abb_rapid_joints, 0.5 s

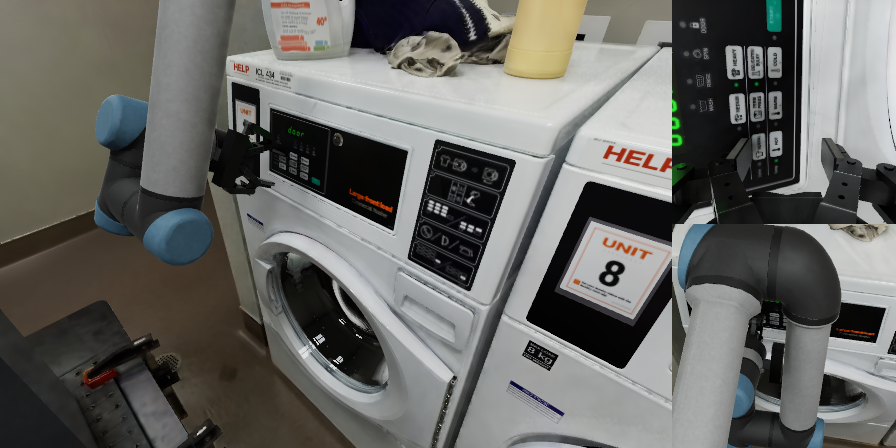R joints -180 -7 122 -261 -91 91, 521 129 -172, 84 -2 -55, -55 1 -84, 55. Camera 140 -415 140, 59 57 -57, 68 -73 -3
MoveAbsJ [-180.0,-7.4,121.6,-261.2,-91.1,90.5], vmax, fine, tool0;
g_MoveTo 55.2;

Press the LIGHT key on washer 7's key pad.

MoveAbsJ [-180.1,-7.7,121.5,-261.2,-91.1,90.4], vmax, fine, tool0;
g_MoveTo 55.4;
